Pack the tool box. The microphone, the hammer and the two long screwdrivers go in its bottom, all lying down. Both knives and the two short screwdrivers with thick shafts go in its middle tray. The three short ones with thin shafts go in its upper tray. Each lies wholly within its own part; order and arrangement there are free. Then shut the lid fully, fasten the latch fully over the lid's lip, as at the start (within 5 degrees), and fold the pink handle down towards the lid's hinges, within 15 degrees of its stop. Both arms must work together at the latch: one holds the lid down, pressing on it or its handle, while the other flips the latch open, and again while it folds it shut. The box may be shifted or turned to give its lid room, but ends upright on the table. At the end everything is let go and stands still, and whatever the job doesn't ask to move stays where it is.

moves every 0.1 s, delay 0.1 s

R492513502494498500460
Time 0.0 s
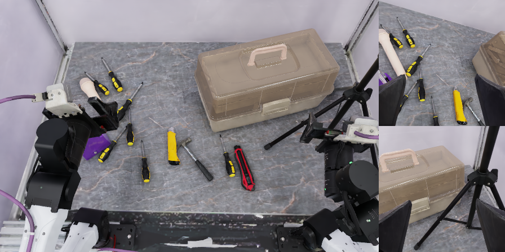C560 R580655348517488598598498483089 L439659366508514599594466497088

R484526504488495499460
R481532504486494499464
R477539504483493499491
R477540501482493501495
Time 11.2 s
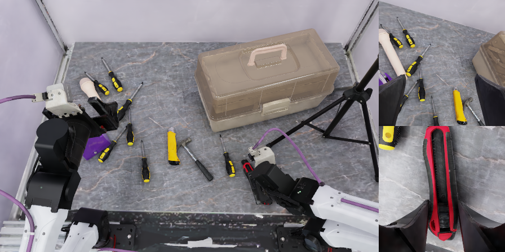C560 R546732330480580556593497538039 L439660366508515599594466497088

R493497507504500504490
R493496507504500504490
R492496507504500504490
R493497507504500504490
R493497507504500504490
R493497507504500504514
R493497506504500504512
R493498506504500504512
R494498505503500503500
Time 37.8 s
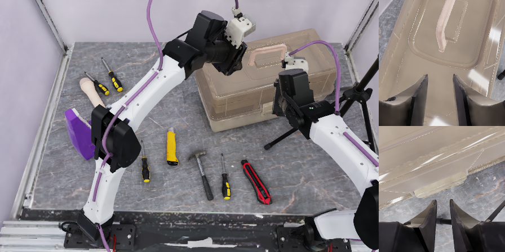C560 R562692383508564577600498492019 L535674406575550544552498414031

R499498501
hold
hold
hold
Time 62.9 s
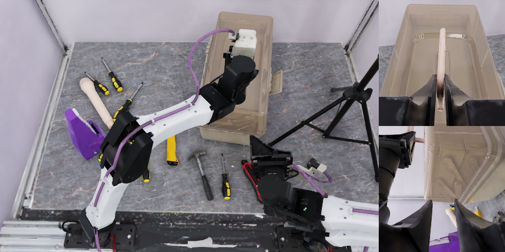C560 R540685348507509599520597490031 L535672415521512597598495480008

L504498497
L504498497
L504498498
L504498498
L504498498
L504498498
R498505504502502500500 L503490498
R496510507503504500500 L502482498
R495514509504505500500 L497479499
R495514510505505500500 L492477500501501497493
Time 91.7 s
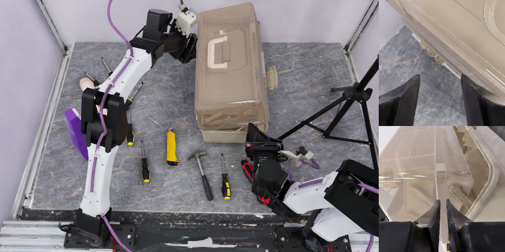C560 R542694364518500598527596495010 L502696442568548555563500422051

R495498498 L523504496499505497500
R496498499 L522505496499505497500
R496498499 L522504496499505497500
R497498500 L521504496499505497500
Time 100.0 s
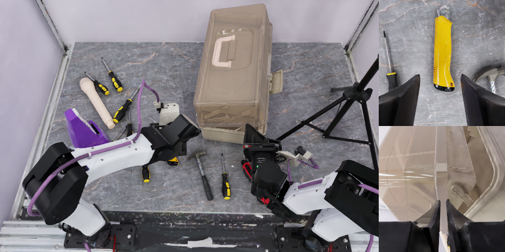C560 R540694364515500599528596496010 L479722364497576564600500506051

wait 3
L501511503
L501520507
L501521507
L501524506
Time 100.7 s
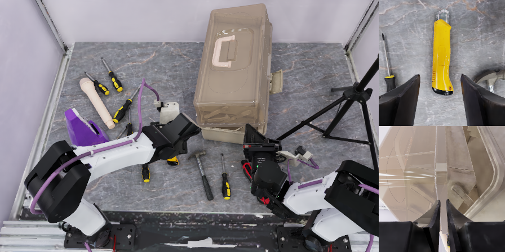C560 R540694364515500599528596496010 L479723366496576565600499507051

L500524503
L499525502500503499500
L498522500499503500500
L498519499499503500500
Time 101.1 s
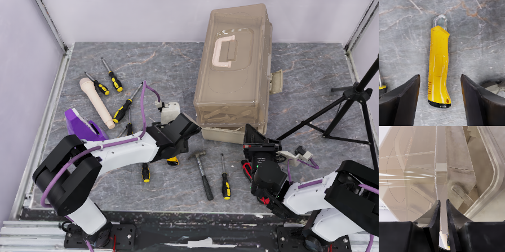C560 R540694364515500599528596496010 L480728369496576565600498508051

L499516499499503500500
L499517498499503500500
L497520497498503501500
L496520497498503501500
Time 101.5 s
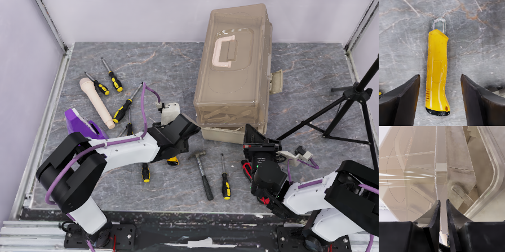C560 R540694364515500599528596496010 L480730370497575566600496508051

L496519497498503501500
L497516496498503501500
L497513495499503501500
L497511494499503501500
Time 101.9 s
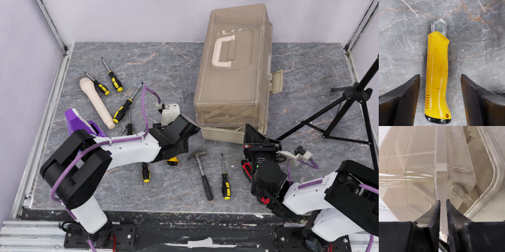C560 R540694364515500599528596496010 L480733371497576565600496508051

L497510493498503502500
L496510493498503502500
L496509493498503502500
L496509493498503502500
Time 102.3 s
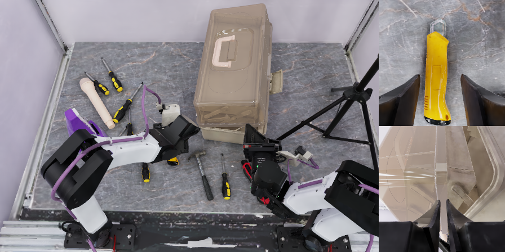C560 R540694364515500599528596496010 L480734371498575566600497507051

L498506495
L500502498
hold
hold
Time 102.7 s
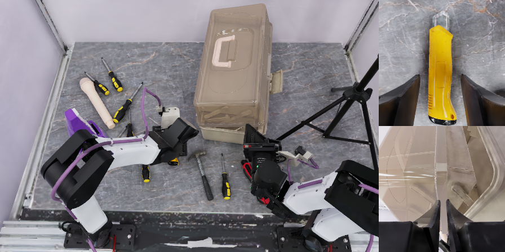C560 R540694364515500599528596496010 L479736370498576565600498505051

hold
hold
L500500499500499500460
L500500500500499500460
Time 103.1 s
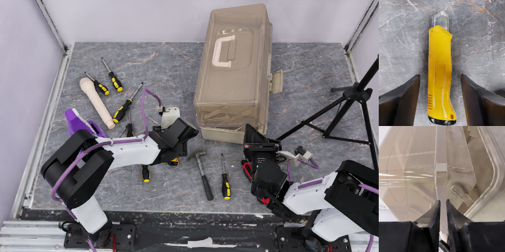C560 R540694364515500599528596496010 L479736370498576565600498505046

L500500500500499500460
L500500500500499500474
L500500499500500500474
L500500500500500500474
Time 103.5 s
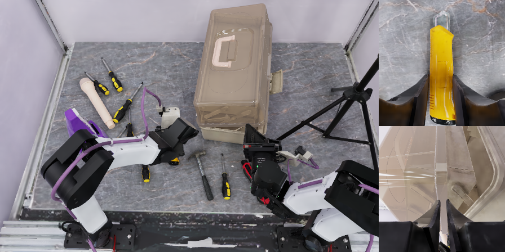C560 R540694364515500599528596496010 L479736370498576565600498505027

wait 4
R500492499500501495491 L500486494
R501485498501501490491 L501472489
R502482497501502488491 L500465487
R495476499502501483491 L493450489498499499490
R489470501502500480491 L487438494498499497490
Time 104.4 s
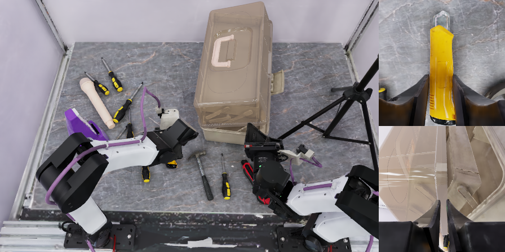C560 R541691363516499599535594496010 L478733366497578562600501504027

R484469503501499478491 L476440498495499496490
R482469503501499478491 L467448497493500495490
R482473503500498480491 L462461496490501497490
R480475503499498481491 L463467491490504497490
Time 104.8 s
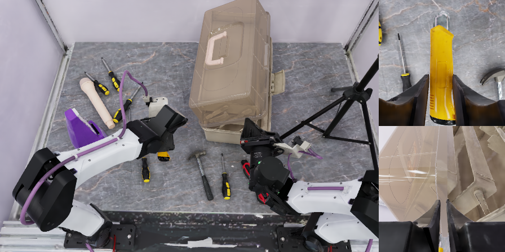C560 R538683363516496599552585495010 L471718366498580559600497508027

R478475504499497482491 L466467489490506496490
R478476504498497482491 L469465489493507495490
R476477504498497482491 L469462487495507494490
R474477504498497482491 L470462485496508494490
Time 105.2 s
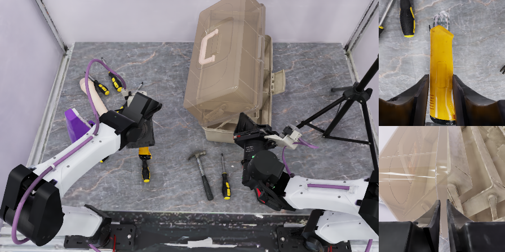C560 R534677364515495599566575493010 L458712363499586550599496509027

R474478503498497482491 L471464484496508494490
R471479504498496482491 L471463481497509493490
R469480504499495483491 L472463479498509492490
R468481504500494483491 L474465477499510492490
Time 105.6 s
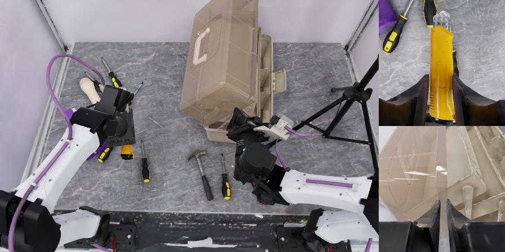C560 R529671365515496599578561490010 L447705359504589546599491508027

R465482505500493483491 L475465475500510492490
R463482505500492483491 L476466474501511492490
R463482505500491483491 L477467474502511493490
R461484505500491482491 L476468473503510493490
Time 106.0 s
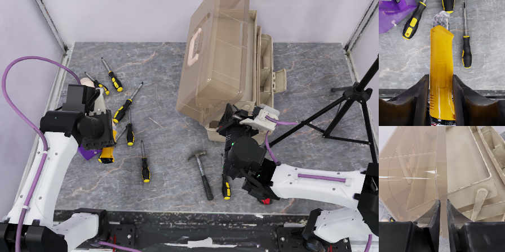C560 R523667367514496599588547489010 L436698353509590543599486508027

R458484505499491481491 L476470472505511494490
R458486505499491482491 L480473475505510494490
R454487505498491480491 L480475474508510496490
R452489505498491479491 L480475475510510498490
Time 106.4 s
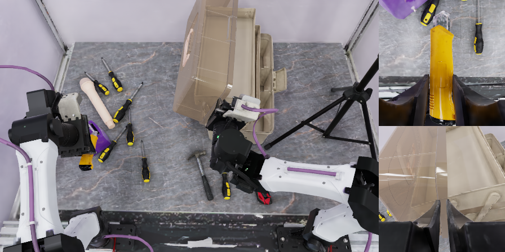C560 R516664368513497599594531489010 L425692346513589544598482508027

R455492504498491482491 L484477479510509499490
R452494504498491480491 L485478479514507505490
R449496504498491477491 L485479479516506510490
R443497505501491474491 L490482481519503515490
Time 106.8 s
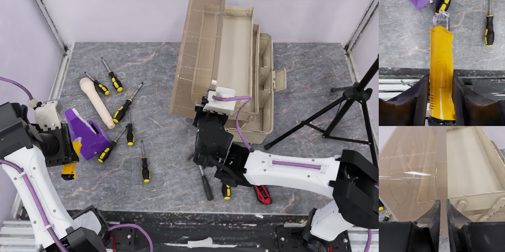C560 R507662370512498599598513488010 L416688339511587549598483508027

R440500504504491471491 L495486484518500518490
R441503503507490471491 L504493493513503512490
R442502505509490471491 L504496501509504506490
R444503506510490471491 L500496506505504503490
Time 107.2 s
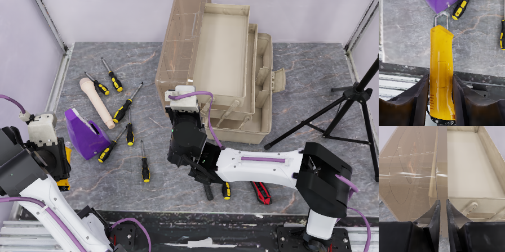C560 R494663372511497599598487488010 L413685332496579561600497510027

R443505506511491470491 L499498508504504500490
R444509506512491470491 L499497508504503500490
R444512505513490469491 L500496507504503501490
R446515505510489468491 L501496507504503500490
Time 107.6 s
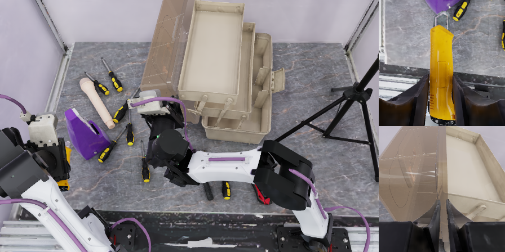C560 R483667374511491599591462487010 L413685333496578562600498508027

R446518505508488468491 L501497505503502500490
R447522505505487468491 L502498503
R447525506503487467491
R448529506501486467491
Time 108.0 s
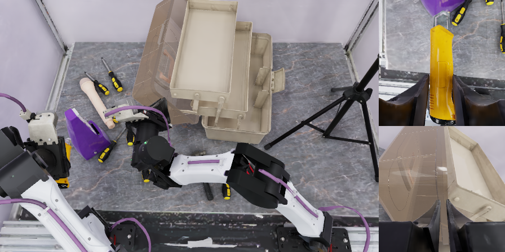C560 R474672375508489599580441487010 L413684334498576565600498506027

R448533506500486465491
R449537506499486464491
R451540505498486464491
R454542505498486464491
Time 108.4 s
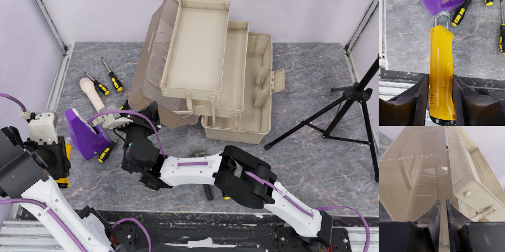C560 R466680377505492600564424491010 L413684334498576565600498506027

R457544505497486465491
R460545504497484465491
R462547504498483465491
R467538503499483473491
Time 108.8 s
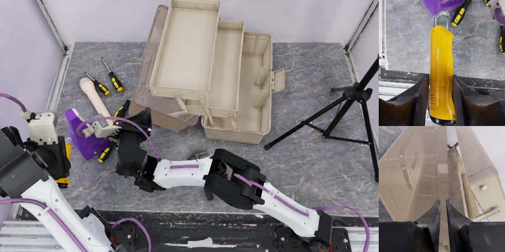C560 R461690377501496600543410496010 L413684334498576565600498506027

R470536503499482475491
R472533503499482477491
R473532502499482479491
R474530501499482481491
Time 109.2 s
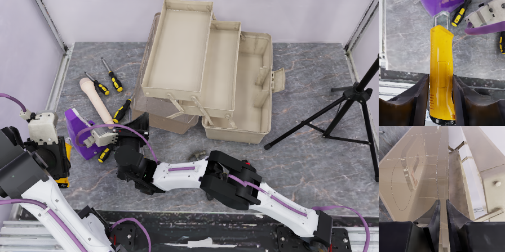C560 R458696378497499600528404500010 L413684334498576565600498506027

R474531501498481480491
R475531501498482480491
R476530501498482481491
R476529500498482482491
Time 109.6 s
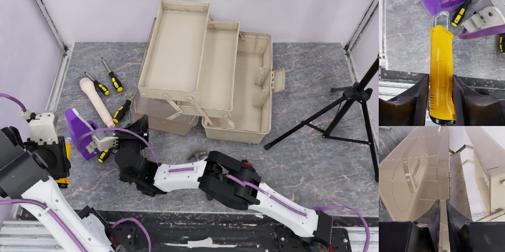C560 R457700378494501600520402502010 L413684334498576565600498506027

R477529500498482482491
R477528500498482483491
R477527500498483484491
R477524499498484486491
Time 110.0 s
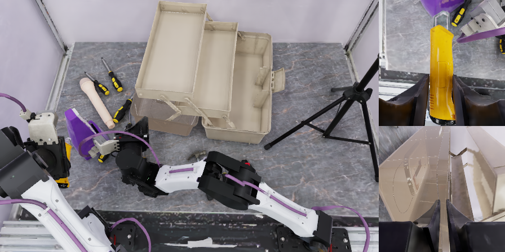C560 R457704377490503599513401504010 L413684334498576565600498506027

R478521499499485487491
R479520499499485488491
R479519500499486489491
R480518500499486490491
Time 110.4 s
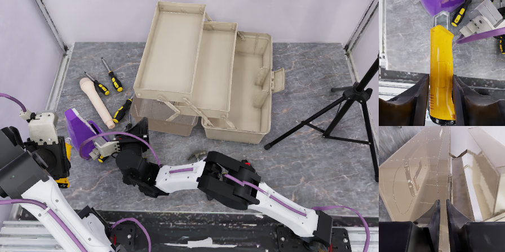C560 R457705378489504599510401505010 L413684334498576565600498506027

R480517499499486490491
R480515499499487491491
R482512499499488494491
R485506500499490497491
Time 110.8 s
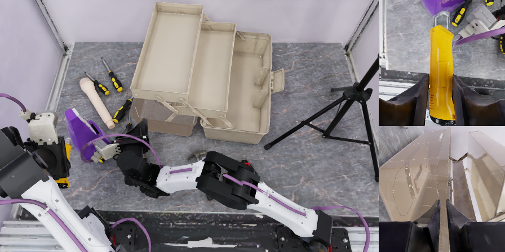C560 R456708378485506599502400506010 L413684334497576565600498506027

R487501499500492500491
R489498498500494502491
R491499497500495502491
R493498497500496502491
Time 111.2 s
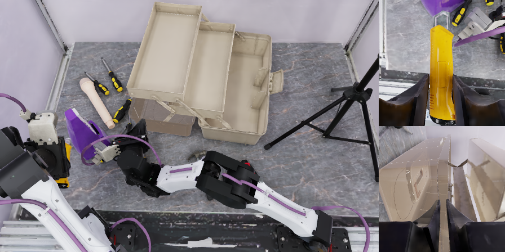C560 R454710379481507598499400507010 L413684334497576565600498506027

R494498496500497502491
R496499496
R497499496
R498499496
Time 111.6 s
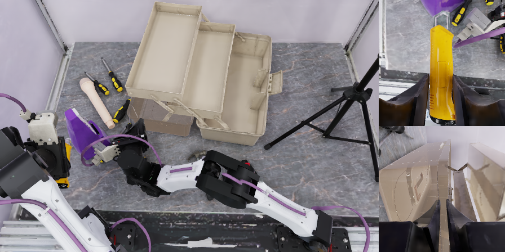C560 R453710379478507597499400507010 L413684334497576565600498506027

R498499496
R498499496
R499499496
R499499496
R499499496
R499499497
R499499497
R499499497
R499499497
R500499498
hold
